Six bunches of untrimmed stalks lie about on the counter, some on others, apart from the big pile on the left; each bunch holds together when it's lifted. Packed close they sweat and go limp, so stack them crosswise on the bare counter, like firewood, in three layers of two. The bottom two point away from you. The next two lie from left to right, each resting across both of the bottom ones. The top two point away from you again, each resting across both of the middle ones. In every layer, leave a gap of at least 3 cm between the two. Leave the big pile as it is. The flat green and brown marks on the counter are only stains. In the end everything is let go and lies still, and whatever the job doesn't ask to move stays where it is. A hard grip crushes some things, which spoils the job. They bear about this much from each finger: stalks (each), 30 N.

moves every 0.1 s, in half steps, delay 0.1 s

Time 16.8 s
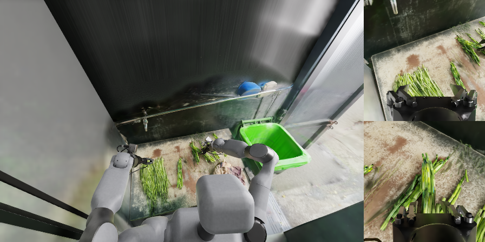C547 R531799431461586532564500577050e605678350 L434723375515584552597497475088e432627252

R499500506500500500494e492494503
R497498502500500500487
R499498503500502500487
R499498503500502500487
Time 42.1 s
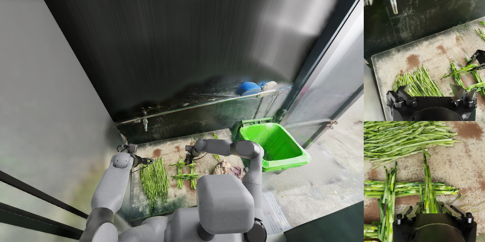C547 R495792398458591499498500600027e586671354 L434723375515584552597497475088e432627252

hold
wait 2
R498512501
R498524501
R500532500502498499500
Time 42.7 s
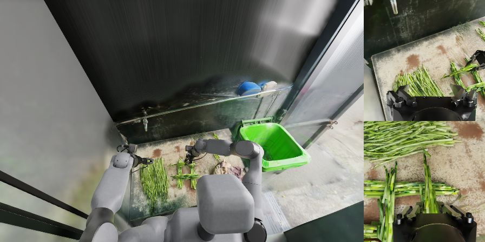C547 R494794398458591499497500600027e585672354 L434723375515584552597497475088e432627252

R498520501
R498510501e513522506
R499506503e518524505
R498504501498502501532
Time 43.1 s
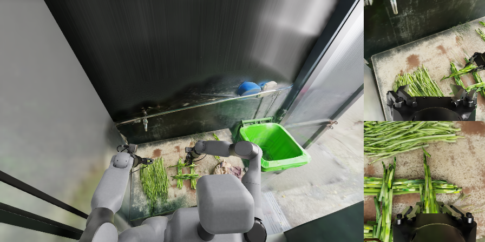C547 R494797398458591499496499600027e586675355 L434723375515584552597497475088e432627252

R498500501500500500532
R498498501500500500524
R500498500500500500508
hold
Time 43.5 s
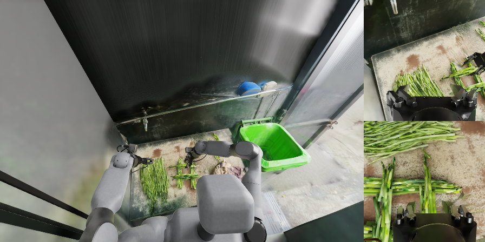C547 R494797398458591499497499600057e587677355 L434723375515584552597497475088e432627252

hold
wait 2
R504474500
R509448499
R511414502
